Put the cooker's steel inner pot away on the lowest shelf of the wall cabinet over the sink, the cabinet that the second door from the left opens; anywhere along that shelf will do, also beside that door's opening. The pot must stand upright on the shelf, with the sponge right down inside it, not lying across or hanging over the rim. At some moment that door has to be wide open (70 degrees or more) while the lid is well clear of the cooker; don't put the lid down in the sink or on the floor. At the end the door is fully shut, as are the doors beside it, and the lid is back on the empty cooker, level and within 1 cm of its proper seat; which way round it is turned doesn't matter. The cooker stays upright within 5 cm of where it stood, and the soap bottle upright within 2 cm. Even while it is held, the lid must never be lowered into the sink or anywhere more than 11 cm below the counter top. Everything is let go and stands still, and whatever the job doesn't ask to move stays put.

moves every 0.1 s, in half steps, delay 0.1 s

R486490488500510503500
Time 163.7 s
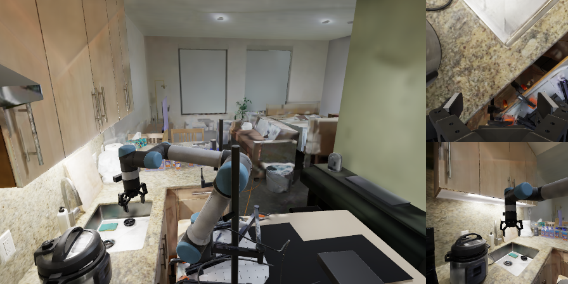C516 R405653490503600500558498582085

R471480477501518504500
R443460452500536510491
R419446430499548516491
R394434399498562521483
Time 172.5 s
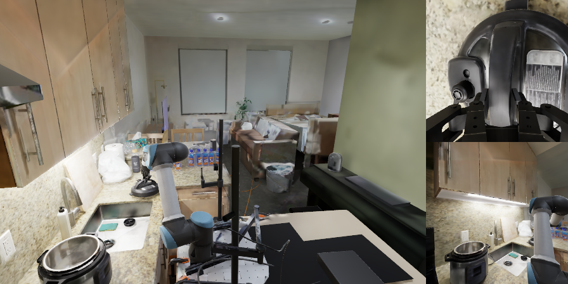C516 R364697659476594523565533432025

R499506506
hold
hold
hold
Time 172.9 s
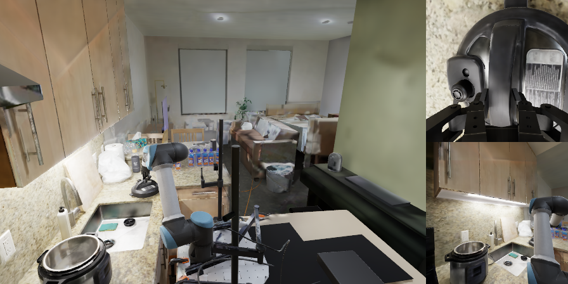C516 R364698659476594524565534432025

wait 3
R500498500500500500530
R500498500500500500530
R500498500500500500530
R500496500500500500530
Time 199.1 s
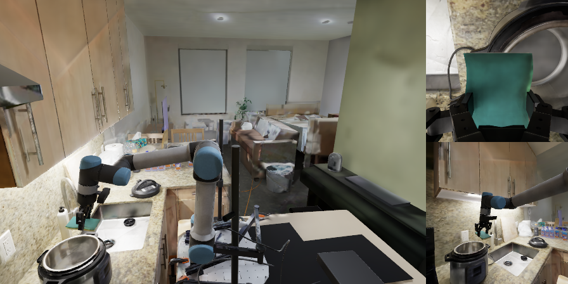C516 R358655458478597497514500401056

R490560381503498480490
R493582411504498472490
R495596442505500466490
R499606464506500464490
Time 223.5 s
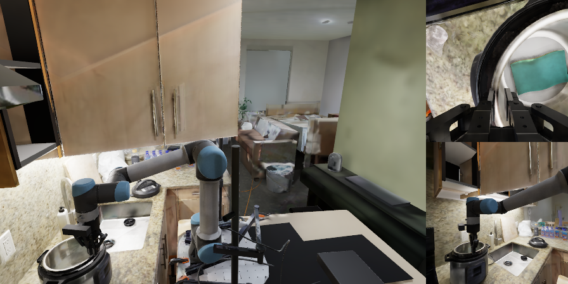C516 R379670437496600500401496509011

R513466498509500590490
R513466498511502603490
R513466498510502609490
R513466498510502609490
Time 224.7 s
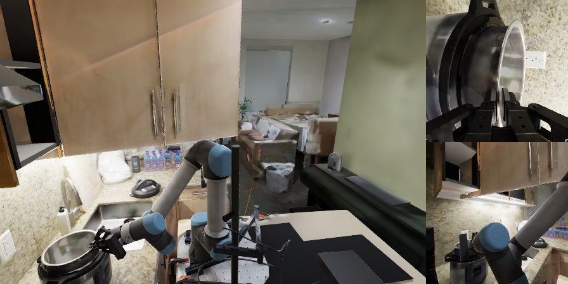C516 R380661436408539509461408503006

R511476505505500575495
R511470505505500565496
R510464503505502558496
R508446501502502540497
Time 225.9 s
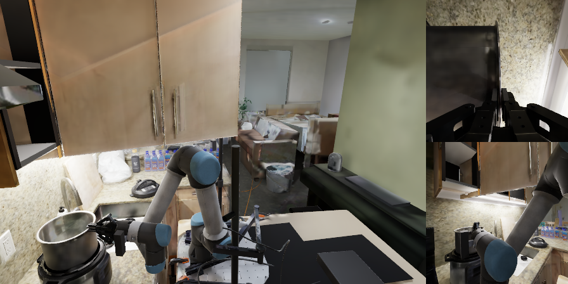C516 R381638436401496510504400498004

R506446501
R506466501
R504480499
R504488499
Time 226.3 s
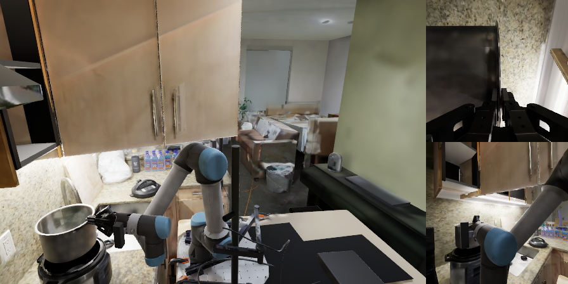C516 R381631436401496510504400498004

R504492499
R503494500
hold
hold
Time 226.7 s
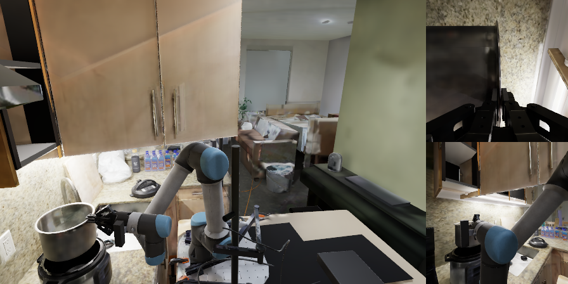C516 R381629436401495510504400499004

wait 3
R499504518500504500496
R495504538500510500496
R492502575500520500496
R492498607501528502496
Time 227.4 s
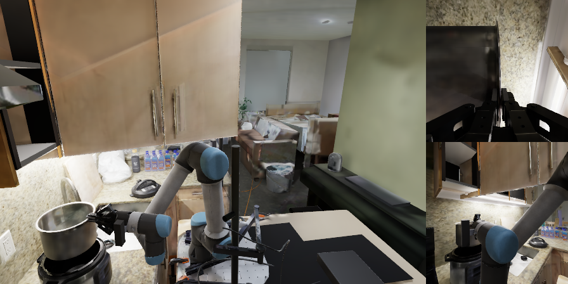C516 R381629438401495511505400499004

R489490649500538503496
R490482680500546503496
R489484696501550502496
R491486702501554502496
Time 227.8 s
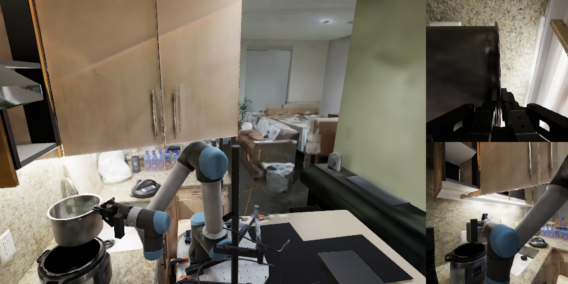C516 R380628454403494525506400498004

R492500684501552502496
R493514664501548502496
R493538636500544500496
R492558615502540499496
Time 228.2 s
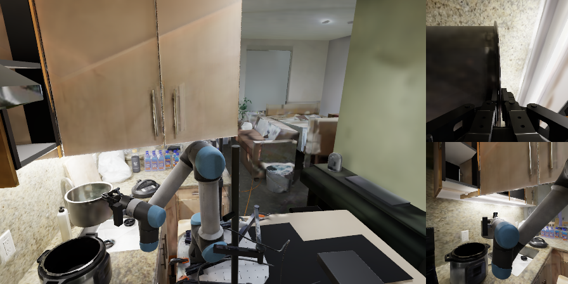C516 R378627476411493545506400497004

R488594595500538497496
R486624582500536497496
R479654580499530496496
R473674579499526496496
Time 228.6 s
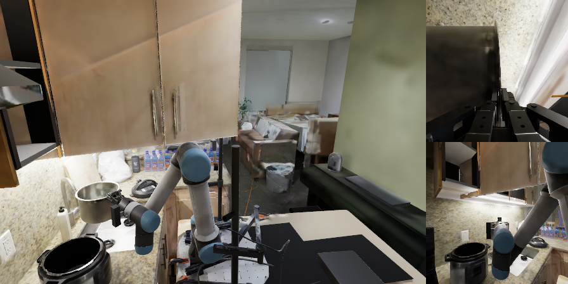C516 R377637488419493558506400496004

R467672588498518497496
R465666597498514497496
R464642610498510497496
R465620622499508498496
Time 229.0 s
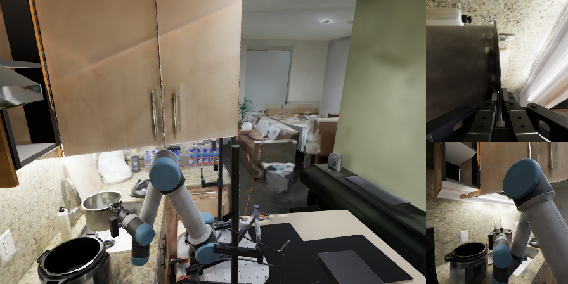C516 R373656498424494565505400496004

R466590643500510497496
R466568663500512497496
R464544689502514499496
R464524706502514499496
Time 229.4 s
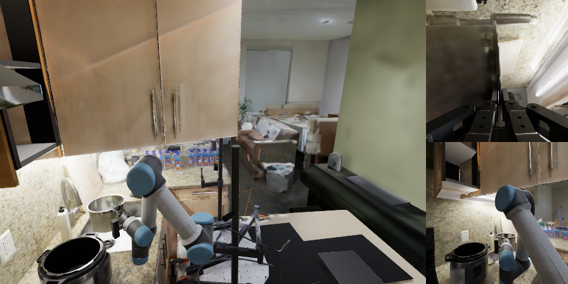C516 R368668514427494568504400496004

R464506719500514500496
R463494727500514500496
R462482730500510500496
R460472731500508500496
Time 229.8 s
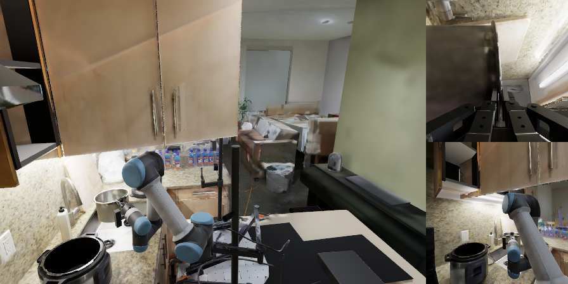C516 R363669539431494572504400496004

R462462730500502500496
R462452730500498500496
R468440728500492500496
R473430725500490500496
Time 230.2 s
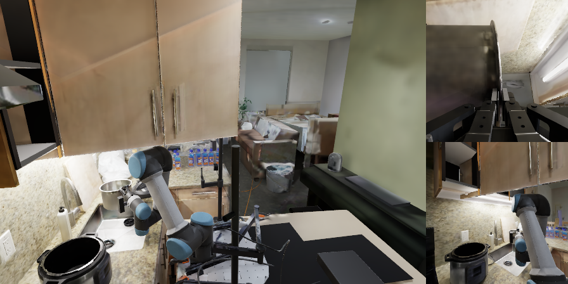C516 R358665566432494573504400495004

R482416721500486500496
R487404717500484500496
R491390709500482500496
R494378702500480500496
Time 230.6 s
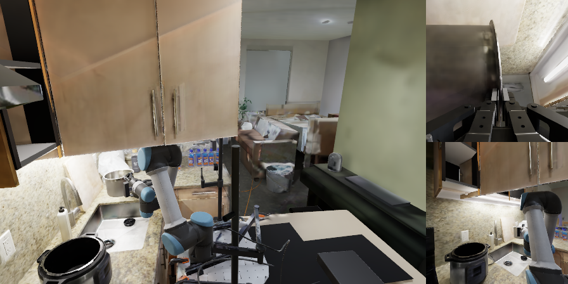C516 R355656593428494569504400496004

R497364693500478500496
R495352684500476500496
R498340674500476500496
R502330666500474500496
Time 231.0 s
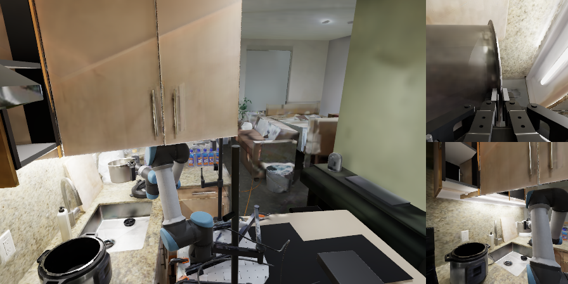C516 R353641616422494562504400496004

R517326656500474500496
R529324649500476500496
R555326640499476498496
R576328635499478498496
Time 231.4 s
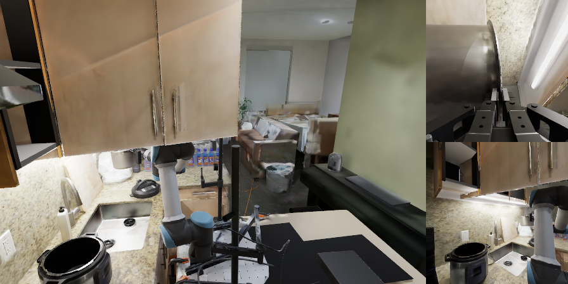C516 R354621635416494554505400497004

R598328624499478498496
R612328614500478500496
R613332594500478500496
R607334573500478500496
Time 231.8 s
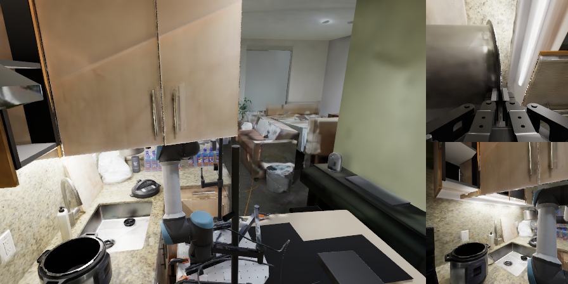C516 R364601651411495545505400497004

R593336546500478500496
R579336527500476500496
R562328500500474500496
R548318480498472501496
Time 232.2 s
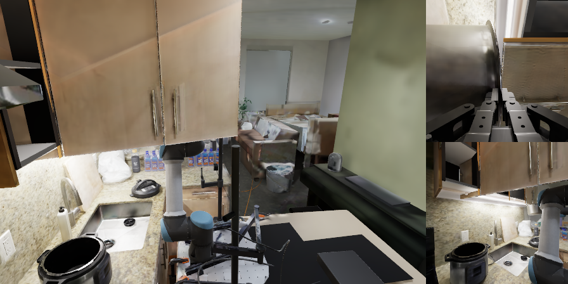C516 R375581657407494536505400497004

R531328465498474501496
R521340458498478501496
R511370460498484501496
R505398466497488500496
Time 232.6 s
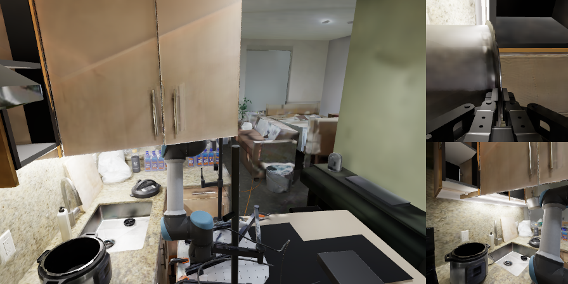C516 R379559653404494526506400497004

R504434478497492500496
R502462489
R502480496
R503492500
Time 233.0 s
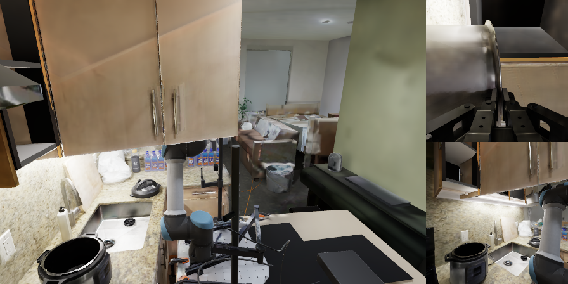C516 R379550650403494522506400498004

R504498505
R504500505
R504502505
R504502505
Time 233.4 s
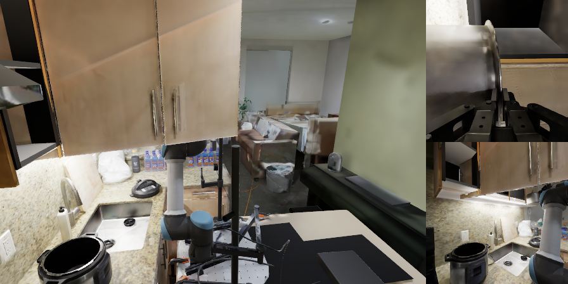C516 R379549649403494521506400498004

R502504503
hold
hold
hold
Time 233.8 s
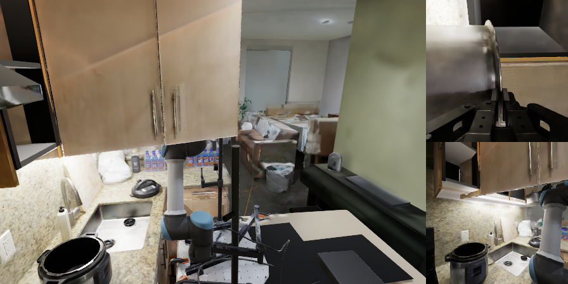C516 R380549650403494522506400499004

hold
R497486490502500503496
R496468481502502506496
R492436461503500510496
R486408443505500514496
R472380421505498516496
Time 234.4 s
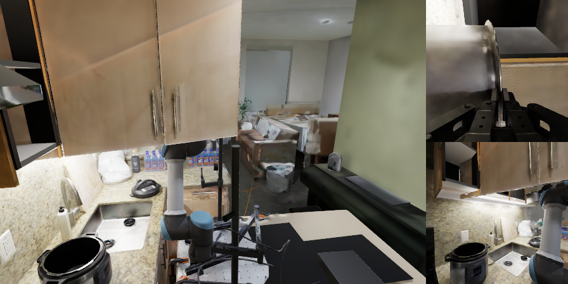C516 R380546648403492522508400498004

R462358407505496516496
R445360401503494515496
R434364399504492512496
R418386404503492508496
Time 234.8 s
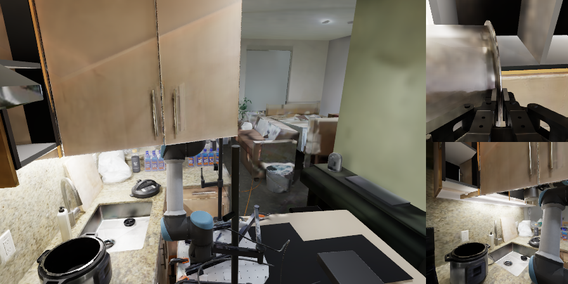C516 R376531639403486521514401497005

R405406411504492505496
R382430415501492502496
R358450417500492500496
R342470419500492500496
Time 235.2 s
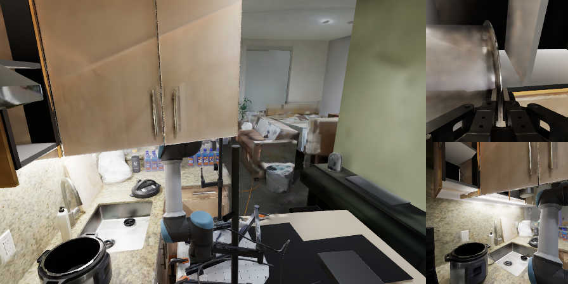C516 R365520629403483518517401497005

R332486419500492497496
R336500421502492499496
R342508425502492499496
R355512433502492499496
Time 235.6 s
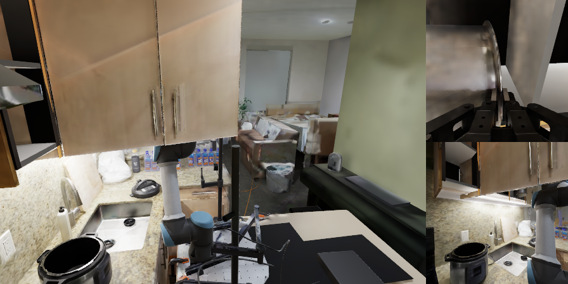C516 R346517620402483514516401498005

R367516439500492500496
R382516450500494500496
R396516459
R419518470
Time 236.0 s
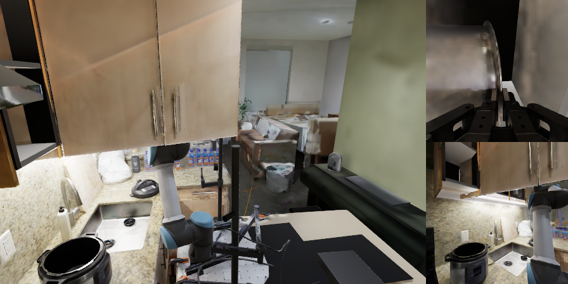C516 R330520613402484512516401498005

R440518479
R461522487501498502496
R477524492
R488524494502498503496
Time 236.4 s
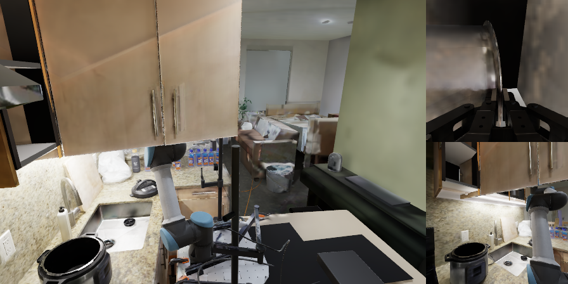C516 R322522611402484511516401499005

R494526495
R496520495
R498512494
R499504491
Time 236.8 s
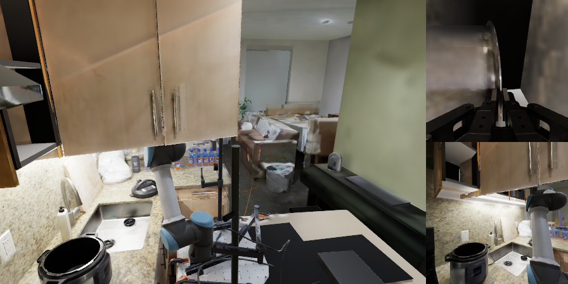C516 R321526611402483510517401498004

R500498490
R500496490
R499496491
R499496491
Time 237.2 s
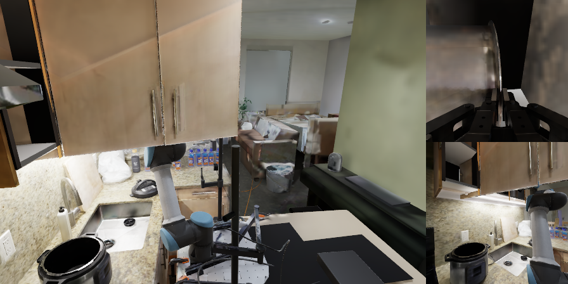C516 R321526611402482510517402498004

R500496493
R501496494
R500496497
hold
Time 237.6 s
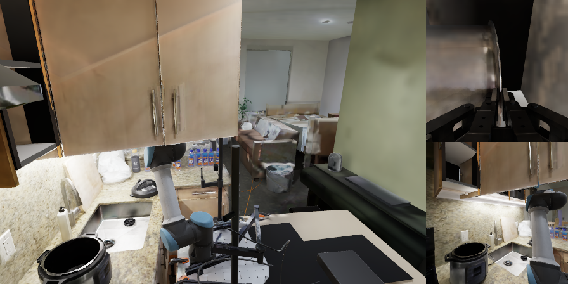C516 R320526610402482510517402498004

hold
hold
R503498500501502502521
R503498500501502502521
R503500500501502502521
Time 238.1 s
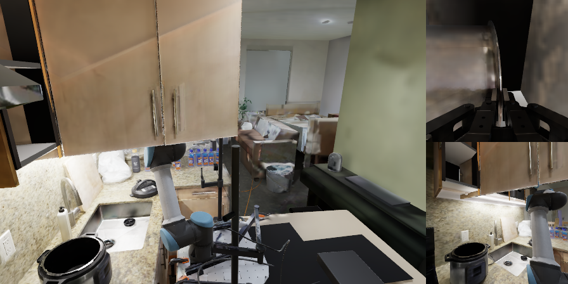C516 R320526610402482510517402498004

R503500500500500500521
R522504499500500500509
R542508497
R562520497498498501500
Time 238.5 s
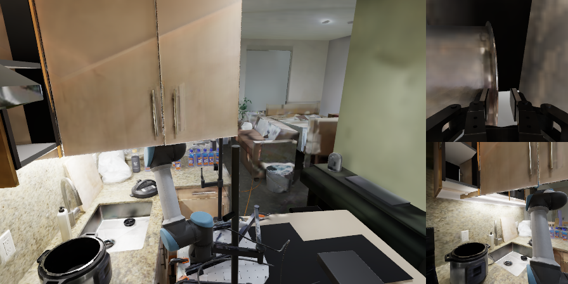C516 R321525609402482510518402497025

R575530498498498504500
R578562498500494510490
R576588499500492517490
R564628493501490529484
